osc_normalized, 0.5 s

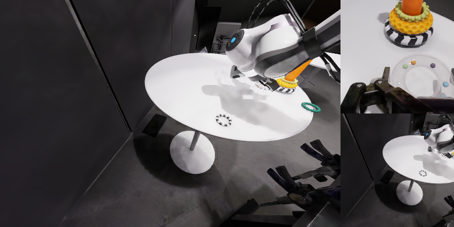R 571 -158 39, -23 -79 -57, -97 25 4, 84. Camera 353 496 329, 62 -30 -73, -43 -90 1

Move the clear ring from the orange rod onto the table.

[0.000, 0.000, -0.080, 0.002, 0.005, 0.002, -0.02]
